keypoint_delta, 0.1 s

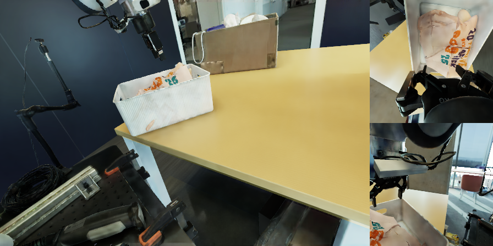R -125 113 760, 18 98 8, -37 -1 93, 89. Camera 356, -11 49 87, 98 22 0

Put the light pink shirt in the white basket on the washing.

R488429482498497498503503490
